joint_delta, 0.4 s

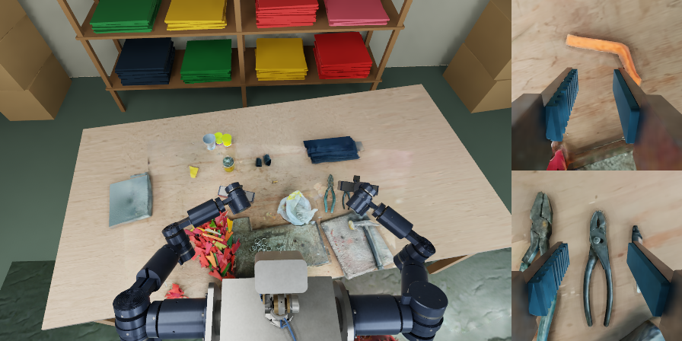R joints 150 -66 27 79 33 -79 -122, 601 -408 103, 53 -9 -84, -18 -98 -1, 43. L joints -139 -100 159 -61 -25 82 -50, 569 143 68, 33 -1 -94, -22 -97 -7, 26. Camera -98 41 1363, 54 1 -84, -2 -100 -2

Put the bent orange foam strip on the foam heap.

R500500500500500500500499 L524432506612574448360499
